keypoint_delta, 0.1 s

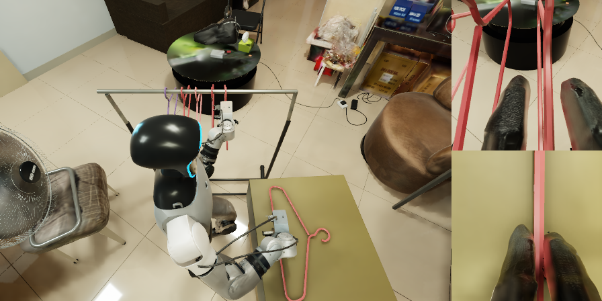R 187 827 224, 5 88 48, 100 -7 3, 6. L -1 683 697, -4 33 94, 100 0 4, 22. Camera 1584, 0 81 58, 100 0 0

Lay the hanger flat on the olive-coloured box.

R500500500506500500494500500 L501505502504500501495500501
